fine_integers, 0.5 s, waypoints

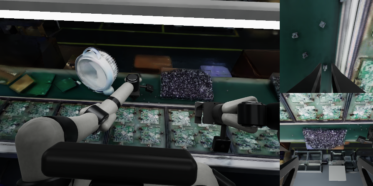R 280 -254 336, 57 -2 -82, 2 100 -1, 89. L 585 37 32, 3 -1 -100, -100 -5 -3, 15. Camera -74 -25 826, 66 3 -75, 6 -100 1
27977,-25426,33638,252,25396,-208,8934,58468,3719,3210,-22586,21549,-460,1510

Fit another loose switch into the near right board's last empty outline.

27977,-25426,33639,252,25396,-208,8934,58691,4005,2899,-22441,21452,-559,1552
